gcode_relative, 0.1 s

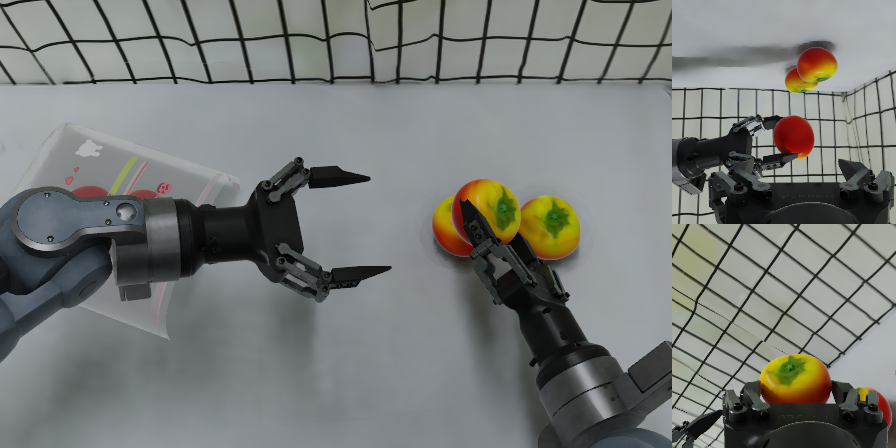R 486 -166 156, 95 27 -16, 5 -63 -78, 74. L 466 -56 189, 13 -96 -23, 99 13 3, 93. Camera 110 6 941, 43 -3 -90, -6 -100 0

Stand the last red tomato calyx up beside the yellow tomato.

T1 G91 G1 X1.6 Y-10.1 Z-4.1 A-1.7 B1.5 C-1.6 S51.4
T2 G91 G1 X-2.7 Y4.7 Z10.0 A-0.1 B0.2 C-0.2 S93.1
